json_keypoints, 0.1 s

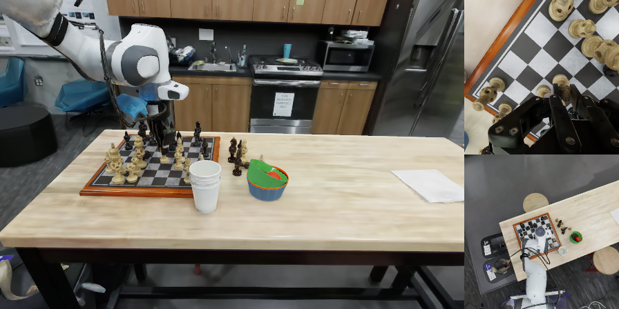R 571 -116 85, 1 0 -100, 61 79 0, 20. Camera -68 -456 467, 85 16 -49, 21 -98 3
{"arm": {"points": [569.7, -115.3, 205.5, 558.5, -131.7, 85.4, 583.3, -99.7, 85.5]}}

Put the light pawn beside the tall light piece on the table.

{"arm": {"points": [569.3, -115.3, 219.6, 563.0, -123.3, 99.6, 575.2, -107.5, 99.6]}}
